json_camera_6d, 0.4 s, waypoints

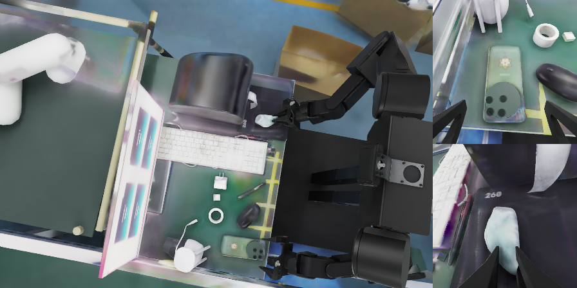R 230 -99 1265, -82 12 56, 13 -91 38, 18. L 167 383 1130, -75 0 66, 13 -98 14, 92. Camera 1260, 1 -15 -99
{"right": {"position": [0.230, -0.099, 1.265], "rotation": [-0.555, -0.387, -0.737, 0.130, -0.915, 0.382], "gripper": 0.018}, "left": {"position": [0.167, 0.383, 1.130], "rotation": [-0.645, -0.192, -0.740, 0.128, -0.981, 0.144], "gripper": 0.092}}

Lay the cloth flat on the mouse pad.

{"right": {"position": [0.231, -0.101, 1.268], "rotation": [-0.556, -0.388, -0.735, 0.137, -0.915, 0.379], "gripper": 0.009}, "left": {"position": [0.167, 0.383, 1.130], "rotation": [-0.645, -0.193, -0.740, 0.129, -0.981, 0.143], "gripper": 0.092}}
